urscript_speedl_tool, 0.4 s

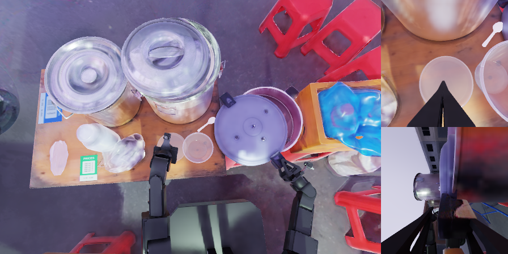R 412 1046 82, -60 -1 80, 0 100 1, 56. L -107 1016 150, 11 82 56, 98 0 -19, 0. Camera 1068, -1 97 23, 100 1 0

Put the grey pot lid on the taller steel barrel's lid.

speedl(in_tool([-0.005, -0.003, 0.025, -0.01, 0.00, 0.01]), a=5) # right
rq_move(107) # right
speedl(in_tool([0.000, 0.000, 0.000, 0.00, 0.00, 0.00]), a=5) # left
rq_move(255) # left
